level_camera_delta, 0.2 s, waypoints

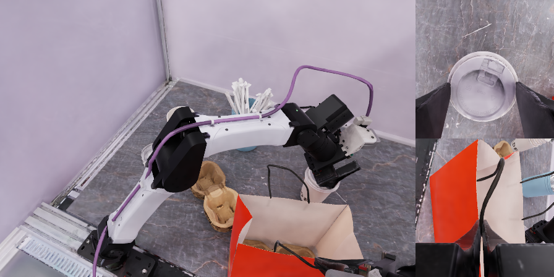R 171 424 130, -70 50 51, 17 -57 80, 3. L 315 584 410, 69 72 5, 7 0 -100, 77. Camera 733, 0 74 67, 100 0 0

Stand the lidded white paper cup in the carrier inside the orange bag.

R502507502498501496497 L499489499500500500497
